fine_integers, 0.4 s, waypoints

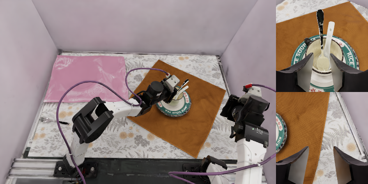R 241 -398 201, 75 -29 -59, -36 -93 0, 49. L 375 -163 134, 59 -77 -23, -80 -61 0, 34. Camera -96 28 878, 52 -1 -85, 2 -100 2
24079,-39833,20076,26173,-4918,13313,4876,37516,-16321,13394,18933,-9363,14896,3396

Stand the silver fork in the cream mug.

24078,-39834,20076,26165,-4930,13305,4948,33074,-2237,17187,20552,-11979,12781,3416
